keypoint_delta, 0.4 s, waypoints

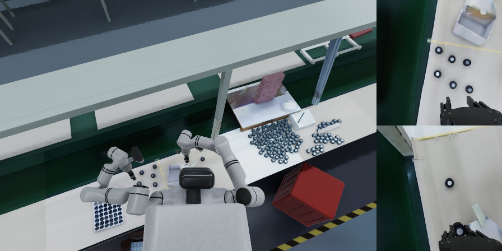R -42 1315 520, -1 100 2, 18 2 -98, 29. L -366 1252 394, 0 100 0, 51 0 -86, 43. Camera 1409, -2 86 51, 100 2 0

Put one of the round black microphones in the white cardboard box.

R420499413505498504496501513 L500500500502500496497500503
